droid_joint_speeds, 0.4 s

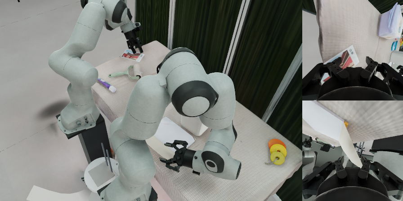R joints -12 16 -15 -155 36 100 -63, 186 -211 86, -42 84 -36, -78 -53 -33, 60. L joints 21 44 21 -97 -47 109 15, 514 535 29, 7 -57 -82, 10 -81 58, 85. Camera -205 -661 1092, 38 55 -74, 83 -56 1

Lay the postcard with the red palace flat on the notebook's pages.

[0.00, 0.00, 0.00, 0.00, 0.00, 0.00, 0.00, 0.30, 0.04, 0.03, 0.00, 0.05, 0.02, -0.02, 0.01, 0.00]
